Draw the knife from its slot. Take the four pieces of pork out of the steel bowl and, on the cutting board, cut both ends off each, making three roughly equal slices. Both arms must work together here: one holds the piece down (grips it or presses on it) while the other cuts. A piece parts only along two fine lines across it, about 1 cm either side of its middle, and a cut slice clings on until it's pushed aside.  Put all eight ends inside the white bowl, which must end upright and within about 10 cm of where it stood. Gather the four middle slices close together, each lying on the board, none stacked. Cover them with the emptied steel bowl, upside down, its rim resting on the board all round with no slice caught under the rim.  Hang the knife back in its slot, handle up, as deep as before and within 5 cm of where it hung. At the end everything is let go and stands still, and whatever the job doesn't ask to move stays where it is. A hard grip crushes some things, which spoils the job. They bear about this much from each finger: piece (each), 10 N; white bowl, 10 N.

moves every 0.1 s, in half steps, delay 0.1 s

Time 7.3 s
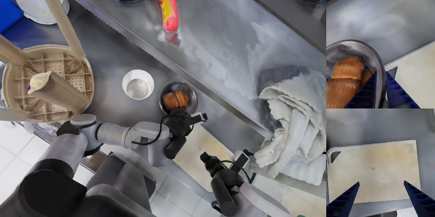C576 R579661224528591530571501430094e611585166 L560678273562566542542517411019e458650251

hold
hold
L500500500500500500481
L500500500500500500481
L501500502500500500493
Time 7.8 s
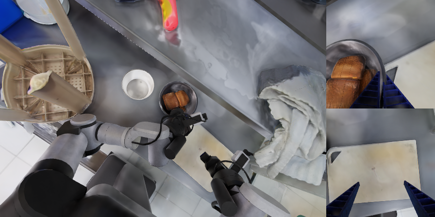C576 R579661224528591530571501430094e611585166 L560678273562566542542517411005e458650251

hold
hold
hold
L479500490
L459500479
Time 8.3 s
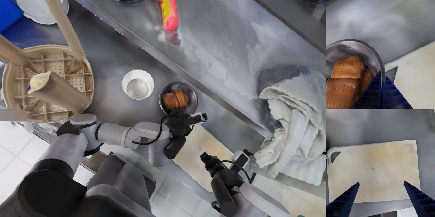C576 R579661224528591530571501430094e611585166 L559678273562566542542517411004e457651250

L451500468
L457500461
L461500456
L461500456
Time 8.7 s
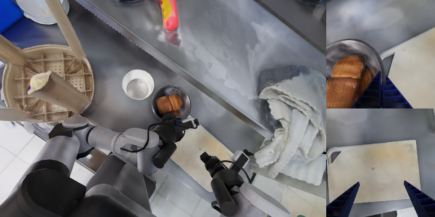C576 R579661224528591530571501430094e611585166 L551678267562566542542518411004e450652248

L476500472
Re498490504 L493500490
Re498490504 L499500498500500500531
L499500498500500500531
